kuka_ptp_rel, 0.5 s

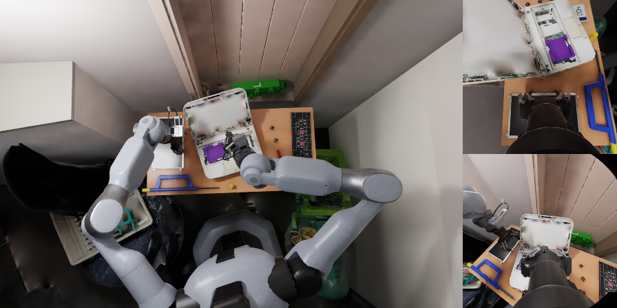R joints -125 -36 97 122 144 -19 54, 524 -136 196, 63 11 -76, 17 -99 -1, 0. L joints 140 73 -80 -62 -50 10 58, 576 46 16, -7 -25 -97, -96 29 0, 79. Camera 284 -81 1363, 13 -4 -99, -31 -95 0

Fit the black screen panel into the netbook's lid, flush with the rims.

L: PTP_REL {A1 1.75, A2 -0.50, A3 -2.05, A4 0.42, A5 2.17, A6 0.57, A7 0.25}
L: GRIP(80.0)
